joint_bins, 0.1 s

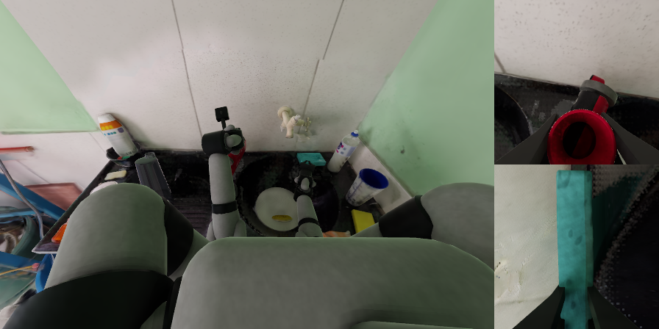R joints 9 -13 12 -80 74 -11 -9, 630 -264 24, 92 -37 -14, -16 -2 -99, 15. L joints 12 -15 -11 -137 0 75 15, 573 120 222, 83 -1 -56, 10 -98 18, 39. Torso joints 682. Base. Camera 63 59 609, 69 -1 -73, 0 -100 1

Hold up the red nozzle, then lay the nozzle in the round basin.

128 128 129 129 128 128 128 159 128 128 128 128 128 128 128 0 128 128 128 128
